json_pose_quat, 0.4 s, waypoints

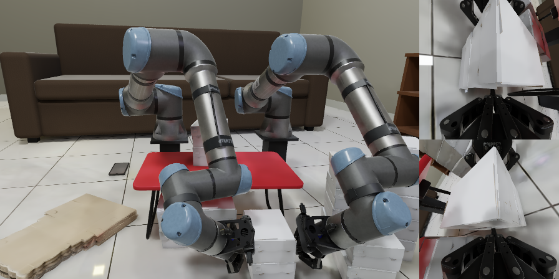R 585 -42 57, -48 57 -67, 79 -5 -62, 0. L 596 96 61, -59 -34 -73, -79 4 61, 1. Camera 1203 -216 569, -95 12 -28, 12 99 1
{"right": {"position": [0.585, -0.042, 0.057], "rotation": [0.408, -0.726, -0.554, 0.022], "gripper": 0.000}, "left": {"position": [0.596, 0.096, 0.061], "rotation": [0.348, 0.683, -0.632, -0.110], "gripper": 0.001}}

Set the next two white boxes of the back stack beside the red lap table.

{"right": {"position": [0.581, -0.038, 0.055], "rotation": [0.410, -0.724, -0.554, 0.018]}, "left": {"position": [0.590, 0.095, 0.059], "rotation": [0.350, 0.683, -0.632, -0.108], "gripper": 0.000}}
